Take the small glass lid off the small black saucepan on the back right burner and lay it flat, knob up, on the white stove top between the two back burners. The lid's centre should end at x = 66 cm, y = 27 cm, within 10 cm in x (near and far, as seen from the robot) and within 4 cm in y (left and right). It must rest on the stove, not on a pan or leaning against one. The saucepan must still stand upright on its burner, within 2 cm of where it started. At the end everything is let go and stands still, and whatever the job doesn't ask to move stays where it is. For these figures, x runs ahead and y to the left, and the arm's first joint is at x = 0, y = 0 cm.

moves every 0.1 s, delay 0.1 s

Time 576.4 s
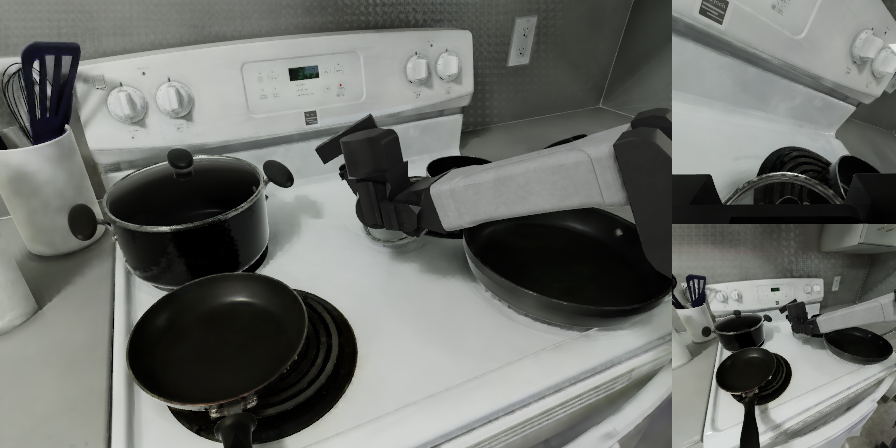C532 R525585418509520598587450502032

R493458498505499507490
R494461498505499506490
R497470499504500505490
R499484500502500503490
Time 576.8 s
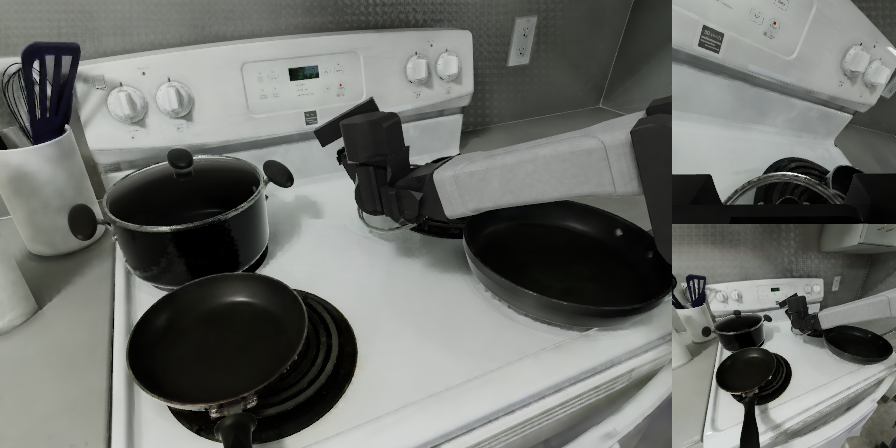C532 R523577418506517598589455502032

hold
R502509501
R502510501
R502510501
R502510501
R501510501
R501510501
R501509501
R501509501
R501509500
R501509500
R501509500
R501509500
R500509500
R500508500
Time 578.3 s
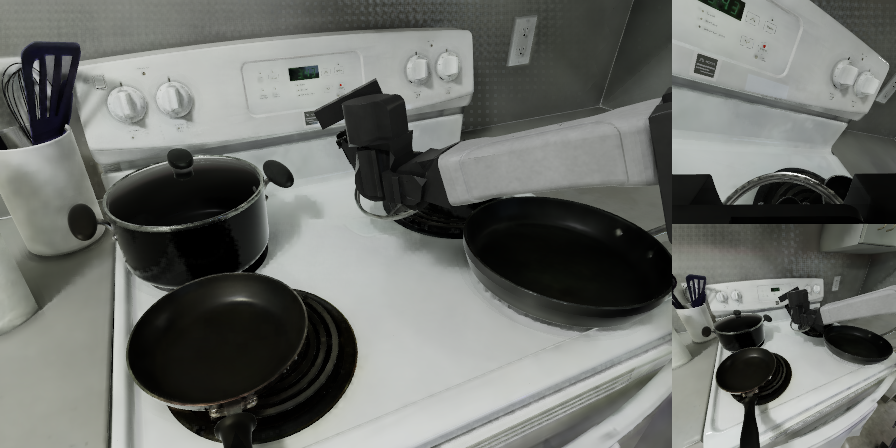C532 R522573418506515599590457501032

R500506499
hold
hold
hold
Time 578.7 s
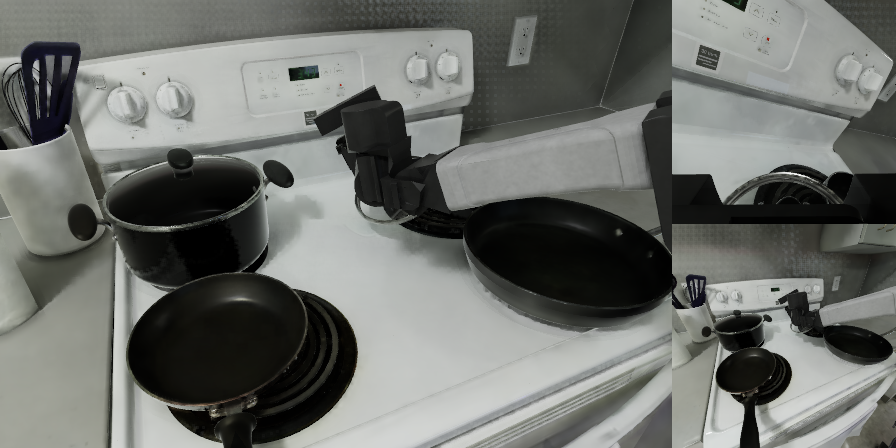C532 R522575418506516599590456502032

R495501498498497503490
R488503495496494506490
R480505492492491509490
R475504490491488512490
R468498489491486517490
